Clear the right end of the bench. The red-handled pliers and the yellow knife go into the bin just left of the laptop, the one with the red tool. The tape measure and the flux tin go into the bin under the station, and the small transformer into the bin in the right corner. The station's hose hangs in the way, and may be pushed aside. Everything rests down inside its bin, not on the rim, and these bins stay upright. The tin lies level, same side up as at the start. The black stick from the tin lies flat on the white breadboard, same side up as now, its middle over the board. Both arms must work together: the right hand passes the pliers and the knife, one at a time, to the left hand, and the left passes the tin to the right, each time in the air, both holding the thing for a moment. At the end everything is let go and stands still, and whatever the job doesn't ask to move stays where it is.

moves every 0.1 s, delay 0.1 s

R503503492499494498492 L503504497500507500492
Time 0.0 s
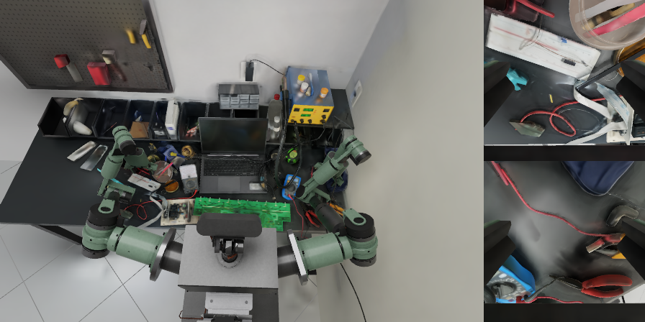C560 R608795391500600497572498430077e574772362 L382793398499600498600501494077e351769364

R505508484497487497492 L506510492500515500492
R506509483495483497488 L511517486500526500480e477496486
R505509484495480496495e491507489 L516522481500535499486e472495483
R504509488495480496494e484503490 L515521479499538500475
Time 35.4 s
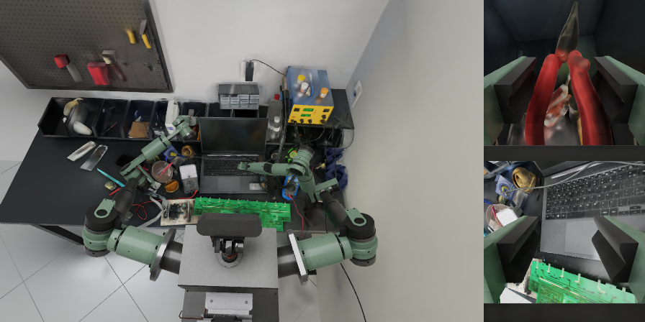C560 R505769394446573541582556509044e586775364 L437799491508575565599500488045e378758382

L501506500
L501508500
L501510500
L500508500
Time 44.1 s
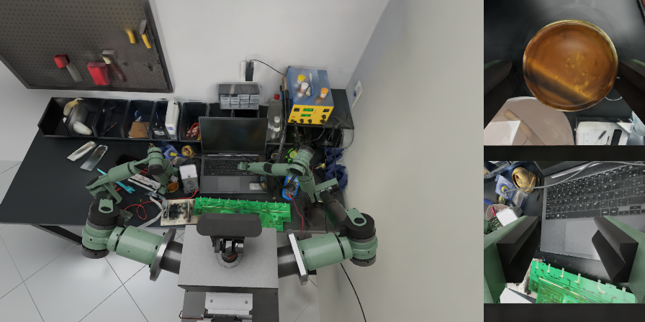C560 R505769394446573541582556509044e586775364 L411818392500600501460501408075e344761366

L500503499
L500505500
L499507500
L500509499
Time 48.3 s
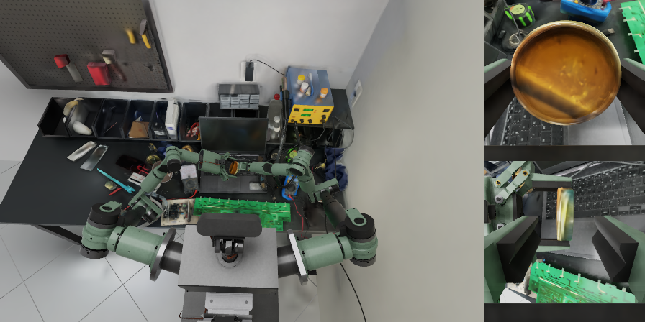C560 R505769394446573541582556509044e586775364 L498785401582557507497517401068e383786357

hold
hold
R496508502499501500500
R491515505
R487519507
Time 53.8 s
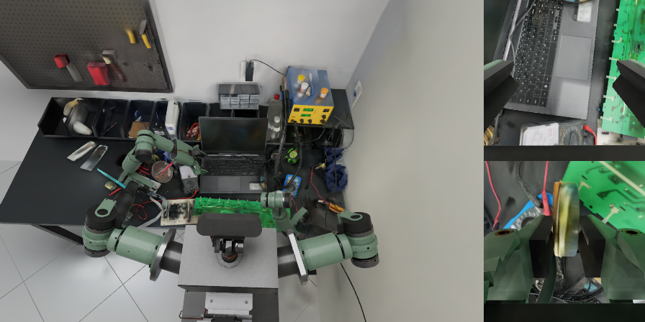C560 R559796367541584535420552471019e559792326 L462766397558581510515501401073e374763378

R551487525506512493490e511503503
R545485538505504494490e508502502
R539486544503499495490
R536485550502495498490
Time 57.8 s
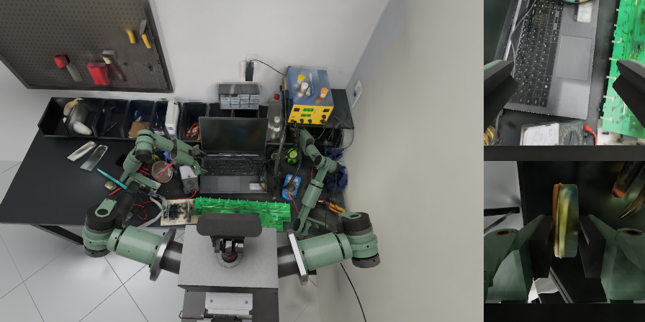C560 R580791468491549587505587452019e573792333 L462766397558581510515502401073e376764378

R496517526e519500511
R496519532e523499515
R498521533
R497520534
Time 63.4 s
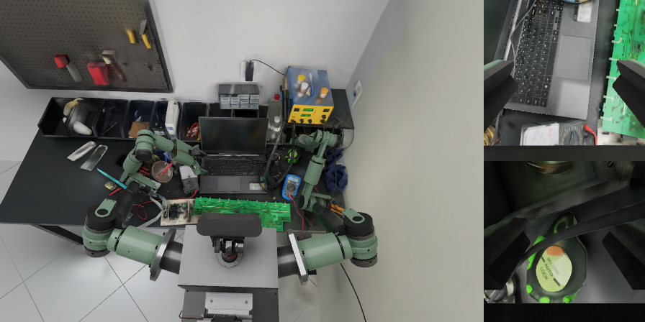C560 R583803446501592540595511472059e576779356 L462766397558581510515502401073e376764378

R493500492494487495500e492490508
R494500494495491497500e494493506
R495499496497494498500e496495504
R498499499e498498501
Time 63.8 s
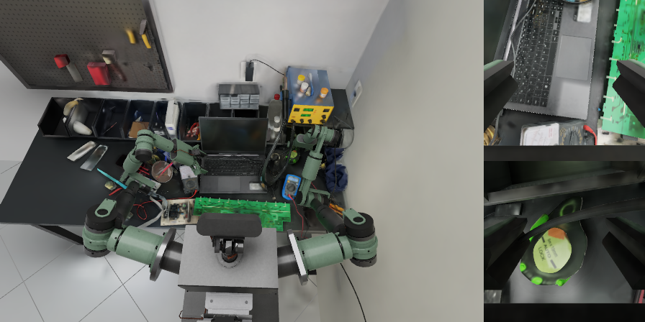C560 R581803444501594534599504485059e574776359 L462766397558581510515502401073e376764378

hold
hold
hold
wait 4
R498503502500499500515
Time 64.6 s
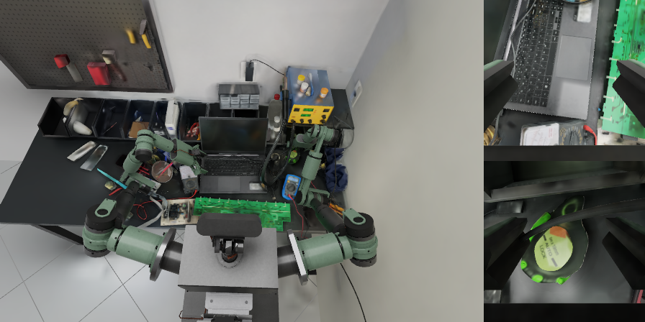C560 R580803444501594533599504486059e573775359 L462766397558581510515502401073e376764378

R497506504500497499515
R496507504500496498512
R496507505499497498500
R497507505499497498500e508501502
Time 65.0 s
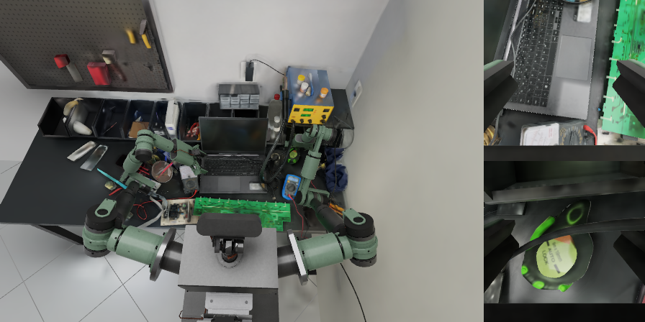C560 R579806445501595533599502490073e574775359 L462766397558581510515502401073e376764378

R499505503e509503501
R500505502
R500507503
R500509503
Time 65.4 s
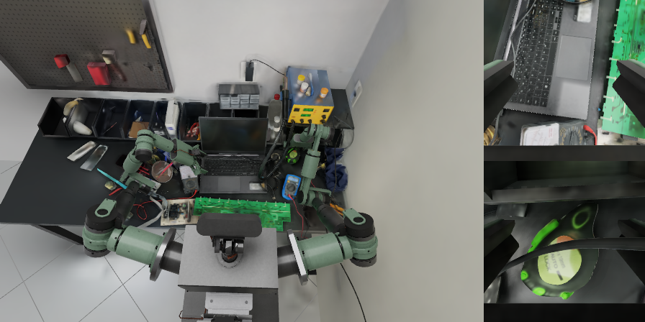C560 R578807447501595532600501492073e575776360 L462766397558581510515502401073e376764378

R500508502
R500508502
R499508503
R499509503e507504498
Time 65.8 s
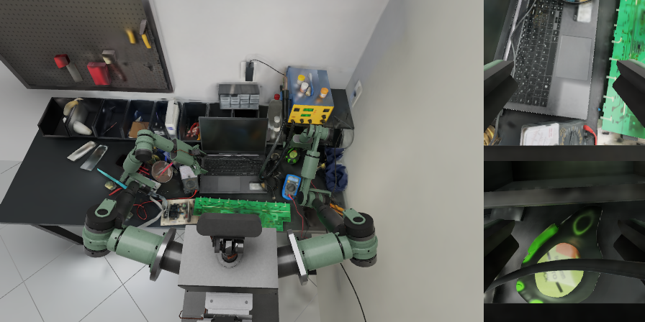C560 R578810448502595532600501492073e576777359 L462766397558581510515502401073e376764378

R500507503e508504499
R501507502
R500508503
R500508503
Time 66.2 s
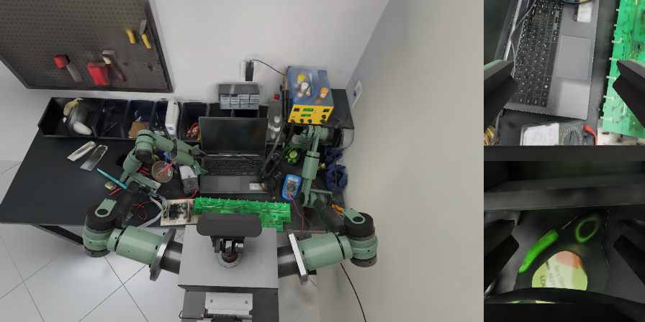C560 R578814449501595532600501492073e578778358 L462766397558581510515502401073e376764378

R500506502
R500506502
R500504501500499500460
R500501500500500500460
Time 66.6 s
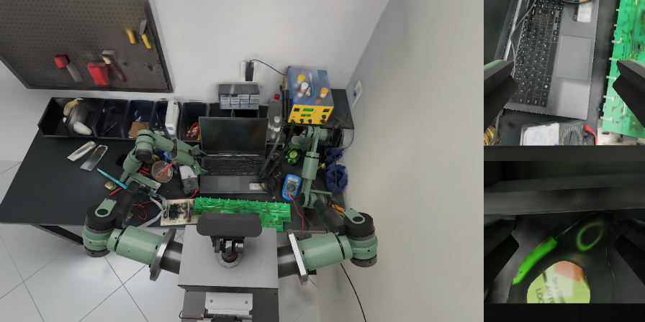C560 R578816450501595532600501493065e578778358 L462766397558581510515502401073e376764378

R500500500500500500460
R499500500500500500460
R500500500500500500461
R500500501501500500461
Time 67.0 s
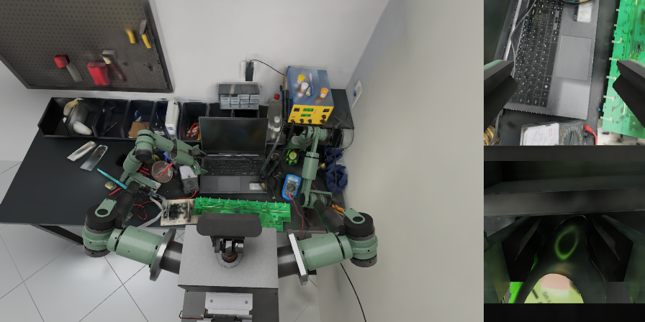C560 R578816450501594533600501492040e578778358 L462766397558581510515502401073e376764378

R500501500500500500461
hold
hold
hold
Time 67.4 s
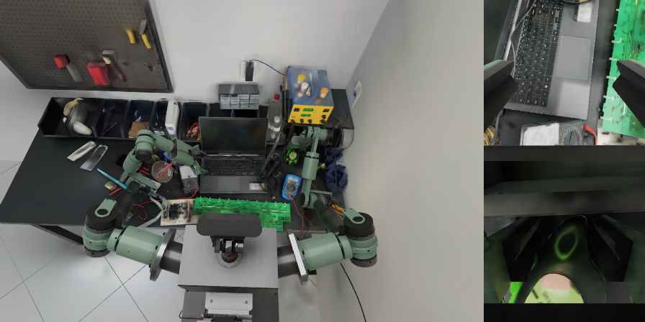C560 R578816450501594533600501493040e578778358 L462766397558581510515502401073e376764378

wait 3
R504496495
R508492489
R517490488505499501490
R524490490508498501490
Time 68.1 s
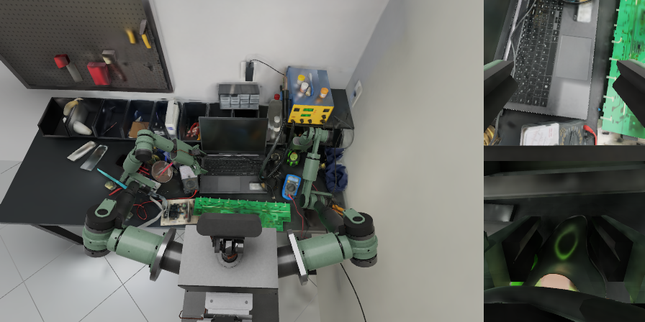C560 R581813447500593536600502494040e580781354 L462766397558581510515502401073e376764378

R528488492513499502490
R528483496518499502490
R521477499523499502490
R512471502526499502490
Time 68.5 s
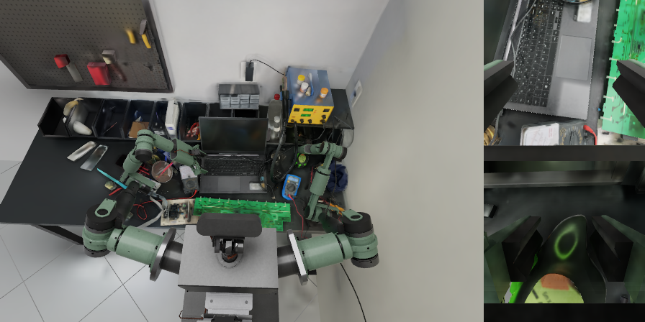C560 R592805445498581558600505497040e585790341 L462766397558581510515502401073e376764378

R505469505526501503490
R502468508527502505490
R499471511526502508490e510517448
R496469515525502511490e512513453
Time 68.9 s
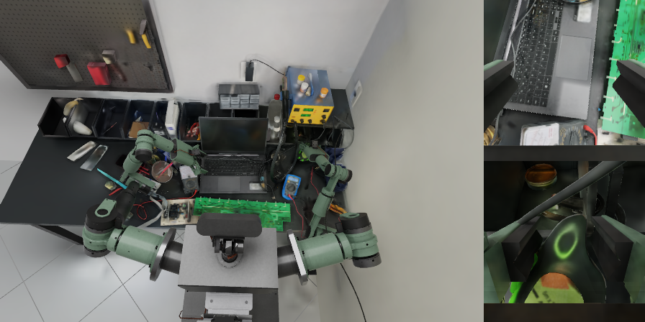C560 R592792448494552585599512499040e586799321 L462766397558581510515502401073e376764378

R493472520524502511490
R491474525524501511490
R487482531519499507490e515503492
R486490536513499502490e519500510
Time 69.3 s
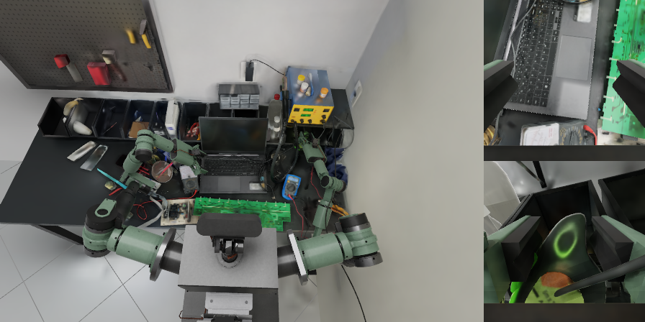C560 R588783459490521597597524505040e588801310 L462766397558581510515502401073e376764378

R486499535506499495490
R486503531501499491490
R487509528496498487490
R487511527494498485490
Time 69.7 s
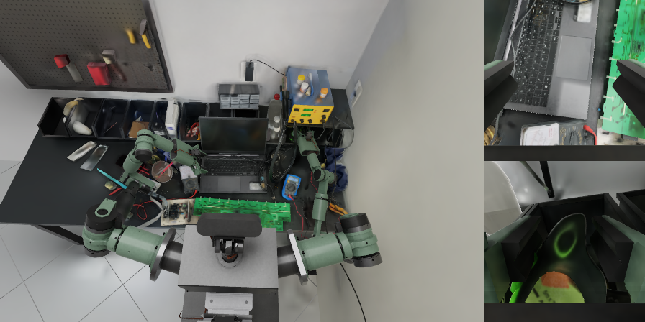C560 R582786473489521597599512508040e591800318 L462766397558581510515502401073e376764378

R490508521495499489490
R493505515496499492490
R497501507498499496490
R499498502
